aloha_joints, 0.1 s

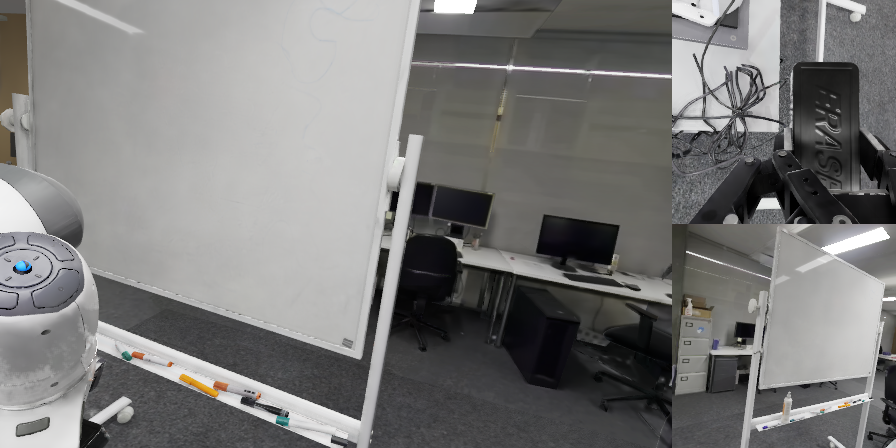R joints -33 -29 -50 -136 2 93 8, 88 -321 288, 30 43 -85, 94 2 34, 51. Camera -170 -728 685, 95 24 -21, 27 -95 13
[-0.582, -0.513, -0.879, -2.372, 0.042, 1.631, 0.135, 0.58]

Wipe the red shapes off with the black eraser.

[-0.579, -0.526, -0.878, -2.380, 0.038, 1.638, 0.137, 0.12]
